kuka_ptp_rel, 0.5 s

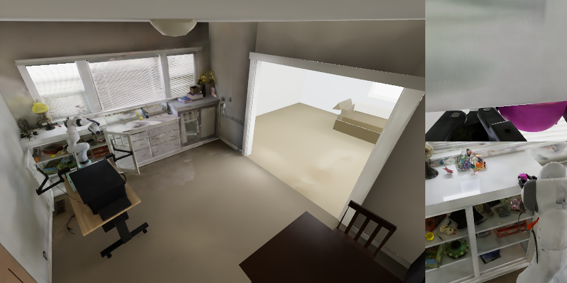R joints -18 13 -23 -124 137 118 -147, 636 -354 414, 100 -4 2, 4 100 1, 54. Camera -2837 270 1842, 61 -60 -51, -70 -71 0

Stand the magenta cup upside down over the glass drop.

PTP_REL {A1 0.19, A2 0.05, A3 -0.18, A4 -0.03, A5 0.09, A6 -0.04, A7 -0.02}
GRIP(13.1)
